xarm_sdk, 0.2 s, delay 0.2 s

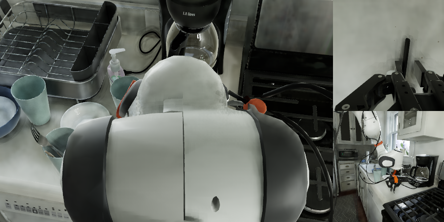R 517 -183 14, 18 16 -97, -65 76 1, 25. Camera 3 9 906, 60 -21 -77, -35 -94 -2
arm.set_servo_cartesian([517.5, -183.4, 14.4, 179.7, 14.3, -139.5])
arm.set_gripper_position(243)

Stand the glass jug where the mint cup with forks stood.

arm.set_servo_cartesian([521.7, -184.6, 12.4, 180.3, 14.9, -139.3])
arm.set_gripper_position(0)
